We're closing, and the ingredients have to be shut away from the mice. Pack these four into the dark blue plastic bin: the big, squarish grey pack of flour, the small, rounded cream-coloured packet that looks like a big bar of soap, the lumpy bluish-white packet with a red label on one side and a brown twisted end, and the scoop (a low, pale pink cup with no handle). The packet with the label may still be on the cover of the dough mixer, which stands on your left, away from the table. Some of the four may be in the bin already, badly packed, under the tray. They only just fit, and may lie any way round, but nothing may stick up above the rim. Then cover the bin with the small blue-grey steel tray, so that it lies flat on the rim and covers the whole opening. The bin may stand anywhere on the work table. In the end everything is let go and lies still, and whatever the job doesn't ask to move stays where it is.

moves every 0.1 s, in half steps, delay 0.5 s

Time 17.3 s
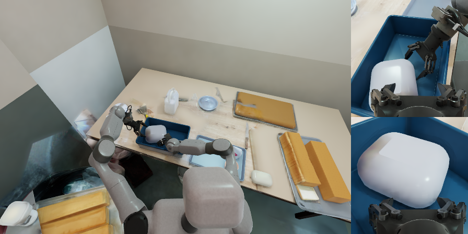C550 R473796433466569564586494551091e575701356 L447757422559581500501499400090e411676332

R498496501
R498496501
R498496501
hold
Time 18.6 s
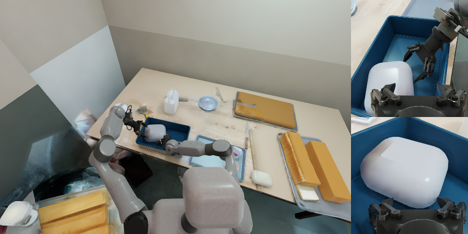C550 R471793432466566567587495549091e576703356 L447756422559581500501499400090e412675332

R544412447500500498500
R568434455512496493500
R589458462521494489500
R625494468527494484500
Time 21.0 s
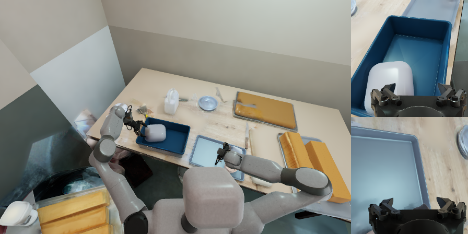C550 R597768393504581559539445574091e638653294 L447756422559581500501499400090e412675332

R525502498
R510506494
R508506494
R508504494
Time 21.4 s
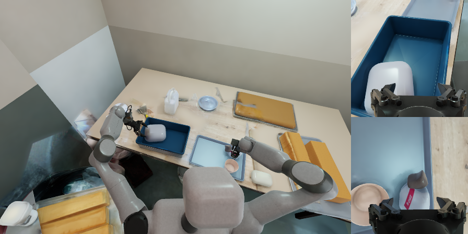C550 R617767391506592538533463587091e629641293 L447756422559581500501499400090e412675332

R507504496
R505504497
R503502497
hold
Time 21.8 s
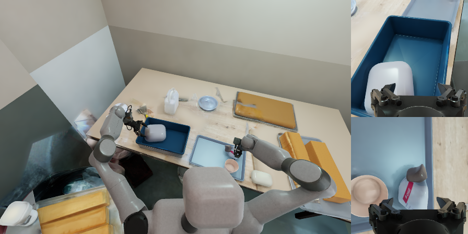C550 R619767391507593537533463587091e628640294 L447756422559581500501499400090e412675332

hold
hold
hold
R502528509500502500500
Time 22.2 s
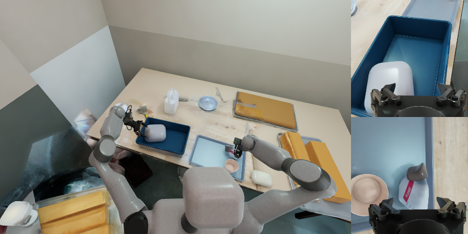C550 R620767391507593537534463587091e628641294 L447756422559581500501499400090e412675332

R506558520
R506576518498504500500
R506574518
R505566515
R506558516500502502500
R505546512
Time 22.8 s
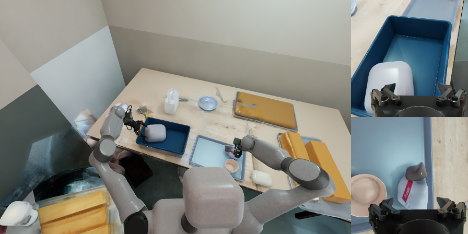C550 R621770393508593537534462586091e628642296 L447756422559581500501499400090e412675332

R504538509
R501526506
R501518504
R500508502500500500460
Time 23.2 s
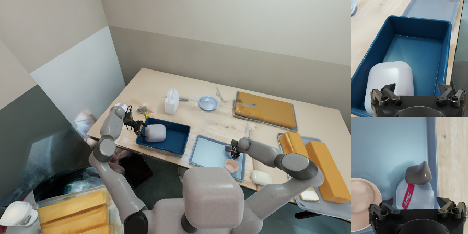C550 R622783396509593537536463586091e630649305 L447756422559581500501499400090e412675332

R500504502500500500460
R498500501500500500460
R498502500500500502460
R498502500500500502460
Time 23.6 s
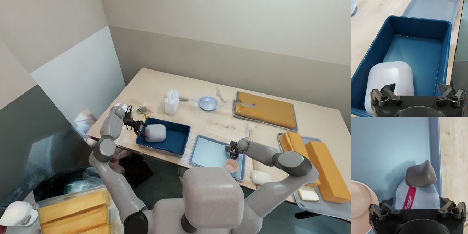C550 R623790398509593536536463585091e631653310 L447756422559581500501499400090e412675332

R498502500500500500460
hold
hold
hold
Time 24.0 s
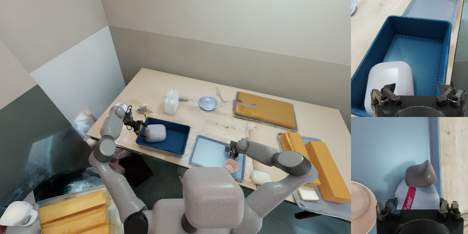C550 R623790398509593537537463585072e631653310 L447756422559581500501499400090e412675332

hold
R498472500
R498442500
R500406508502498499490
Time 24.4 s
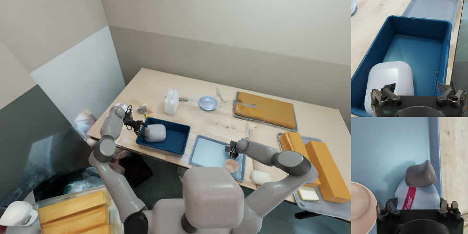C550 R623790399509593537537463585072e630653310 L447756422559581500501499400090e412675332

R499390512503496497490
R485404521504480491490
R469424526505466487490
R449456525502452482490
R438474528503442478490e479486509
R429486528504436476490e484494515
